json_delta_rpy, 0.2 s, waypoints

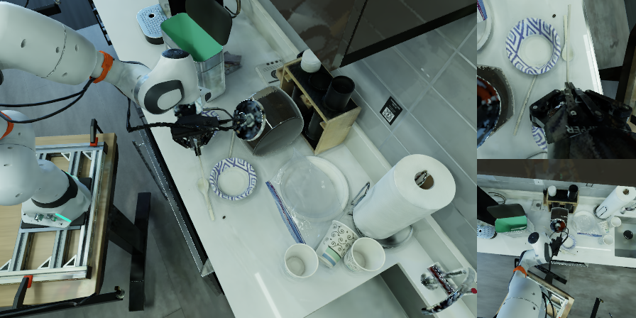R 444 106 66, 7 -31 -95, -98 -17 -1, 3. Camera 544 -410 988, 3 46 -89, 100 -6 0

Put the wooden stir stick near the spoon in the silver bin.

{"arm": {"position": {"x": 2.8, "y": 1.6, "z": -0.5}, "rotation": {"roll": 0.1, "pitch": -0.2, "yaw": 0.0}, "grip": 0.00}}
